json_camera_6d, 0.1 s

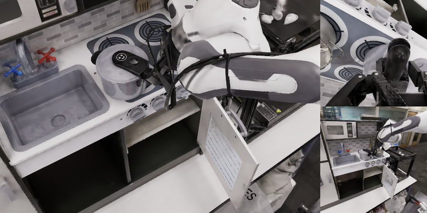R -14 -81 962, -44 34 83, -43 73 -53, 45. Camera 1344, 0 -59 -81
{"arm": {"position": [-0.014, -0.081, 0.962], "rotation": [0.785, 0.592, 0.181, -0.431, 0.733, -0.526], "gripper": 0.045}}

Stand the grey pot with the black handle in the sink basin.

{"arm": {"position": [-0.016, -0.085, 0.961], "rotation": [0.785, 0.592, 0.181, -0.431, 0.733, -0.527], "gripper": 0.040}}
